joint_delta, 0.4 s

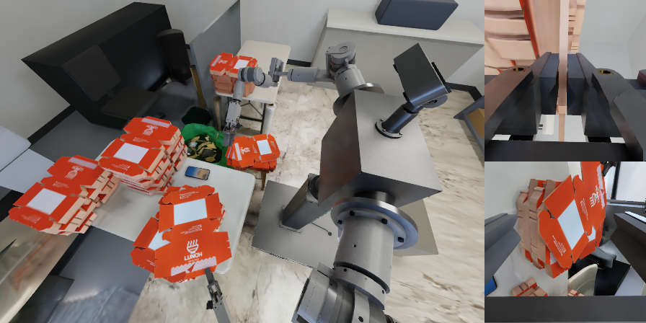R joints 156 -57 -123 -99 -87 -77 70, 451 -50 396, -1 78 -62, -1 62 78, 72. L joints 102 44 -27 -65 -47 -77 -88, 367 482 180, 71 -70 -1, 0 0 100, 6. Camera 230 406 1051, 16 -50 -85, -96 -29 0

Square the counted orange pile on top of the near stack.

R500500500500500500500502 L536499473423468543564494
